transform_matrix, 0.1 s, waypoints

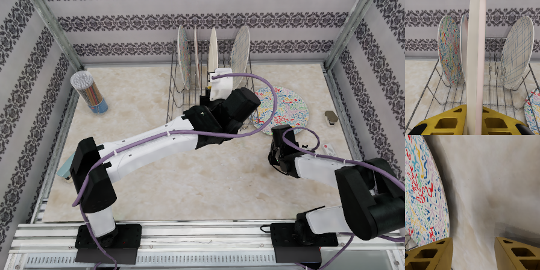R 306 -269 30, 63 -13 -77, -76 12 -64, 33. L 356 -29 297, 94 10 -32, 9 -99 -5, 4. Camera -111 1 849, 50 1 -87, -1 -100 -1
right matrix: -0.175 -0.758 0.628 0.306 -0.984 0.121 -0.127 -0.269 0.020 -0.640 -0.768 0.030; gripper: 0.033
left matrix: 0.325 0.087 0.942 0.356 -0.021 -0.995 0.099 -0.029 0.945 -0.052 -0.322 0.297; gripper: 0.004

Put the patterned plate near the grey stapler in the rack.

right matrix: -0.180 -0.718 0.672 0.326 -0.984 0.127 -0.128 -0.269 0.007 -0.684 -0.729 0.041; gripper: 0.035
left matrix: 0.317 0.094 0.944 0.355 -0.012 -0.995 0.103 -0.027 0.948 -0.044 -0.314 0.303; gripper: 0.000
